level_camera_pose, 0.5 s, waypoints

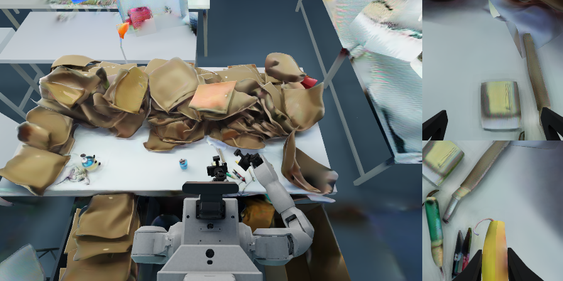R 193 1407 642, -38 87 32, 61 -2 79, 24. L 27 1412 625, -15 66 74, 98 0 21, 87. Camera 1497, 0 86 50, 100 0 0
R548852410462587532561498579024 L507853406485566574598500521087

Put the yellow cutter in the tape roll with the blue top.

R572839407493599511540493591021 L506853407486566574598499520088
